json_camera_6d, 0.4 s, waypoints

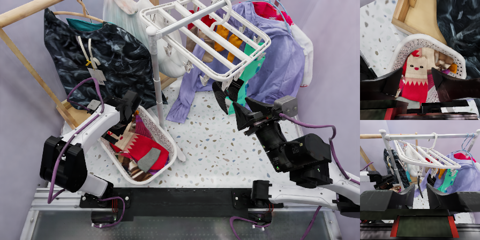R 172 -47 615, -40 -88 27, 91 -35 22, 33. L -272 45 944, -56 18 81, 38 -81 45, 86. Camera 957, 1 -49 -87
{"right": {"position": [0.172, -0.047, 0.615], "rotation": [0.097, -0.330, -0.939, 0.913, -0.347, 0.216], "gripper": 0.033}, "left": {"position": [-0.272, 0.045, 0.944], "rotation": [-0.739, -0.554, -0.384, 0.377, -0.812, 0.446], "gripper": 0.086}}

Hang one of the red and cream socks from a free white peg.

{"right": {"position": [0.172, -0.048, 0.615], "rotation": [0.096, -0.331, -0.939, 0.914, -0.345, 0.215], "gripper": 0.034}, "left": {"position": [-0.276, 0.071, 0.987], "rotation": [-0.716, -0.594, -0.366, 0.432, -0.789, 0.436], "gripper": 0.086}}
